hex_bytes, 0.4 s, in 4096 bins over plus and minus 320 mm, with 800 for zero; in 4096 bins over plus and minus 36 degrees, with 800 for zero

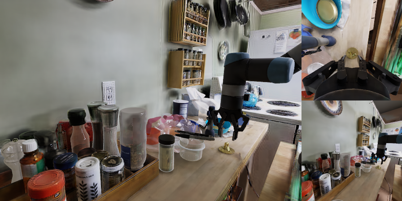R 302 252 593, -1 100 0, 76 0 -65, 40. Camera 320, 0 20 98, 100 -1 0

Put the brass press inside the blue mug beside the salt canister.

80180486A7FF80097288D
